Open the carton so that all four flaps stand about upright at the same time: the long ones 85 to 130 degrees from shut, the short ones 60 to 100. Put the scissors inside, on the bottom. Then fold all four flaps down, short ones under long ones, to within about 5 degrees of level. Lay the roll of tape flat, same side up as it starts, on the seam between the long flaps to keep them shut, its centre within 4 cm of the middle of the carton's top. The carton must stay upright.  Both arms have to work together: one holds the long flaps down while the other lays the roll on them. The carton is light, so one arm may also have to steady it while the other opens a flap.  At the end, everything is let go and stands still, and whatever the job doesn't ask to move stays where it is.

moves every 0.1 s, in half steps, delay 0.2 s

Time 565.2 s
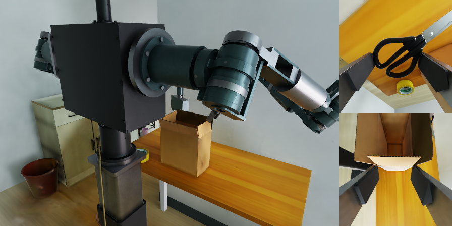C520 R548598491461587530561500579051e600559391 L514637573498600497543498410071e452533527 E500541

R502510499e482464484 L526450469502496499490
R499512498e480466485 L513462474505496496490
R499514498e479466483 L519452472503494495490
R499518498e482480487 L529428454503492498490e441562522
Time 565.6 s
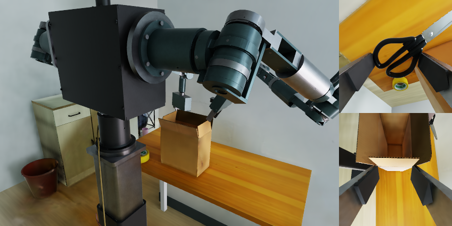C520 R548597491461587530561500579051e600552389 L517630568498600498547499412071e451529527 E500541

R500518500e485492491 L535416454505492496490e445572524
R500518500 L546412445501486492490e481526502
R500522500 L535426451500488500490
R499518498 L540420448500490500490
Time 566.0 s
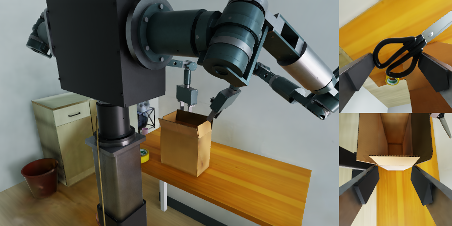C520 R548597491461587530561500579051e598548387 L524616559498600499552500414071e446532528 E500541

R500516500 L543418451502490499490e525452490
R500510500 L543420451500490500490
R500506500 L524452476
R500504500 L505482503e503492500
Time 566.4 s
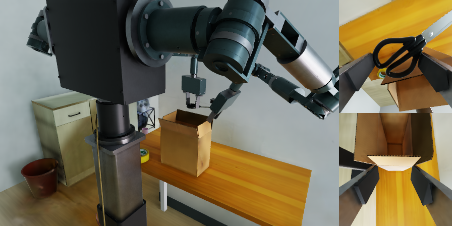C520 R548598491461587530561500579051e598547387 L533599547499600498559499419071e450525526 E500541

L498500504e496512501
R501506502 L500504500
hold
R500496500
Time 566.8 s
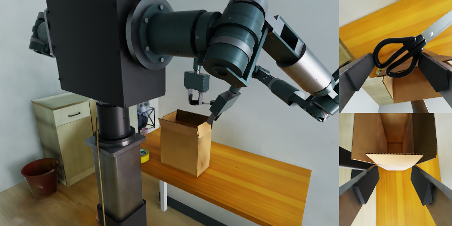C520 R548600490461587530561500579051e598549387 L535595545499600500560500420071e453519526 E500541

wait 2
L499502496e495510504
L495504484e492520506
L488508466501502504490e488532507
L478510453502504506490e487542503
L471510441502502506490e481552505
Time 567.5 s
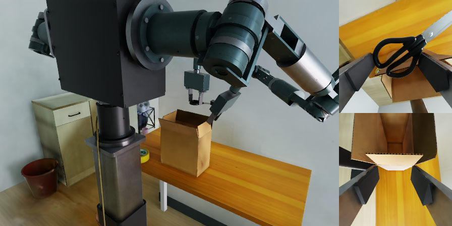C520 R548600491461587530561500579051e598549387 L534595543498600500560501420071e451521527 E500541

L468508434502502506490e480556501
L458508434503502508490e477560500
L452504433504500505490e474562500
L452500436504500502490e472560500
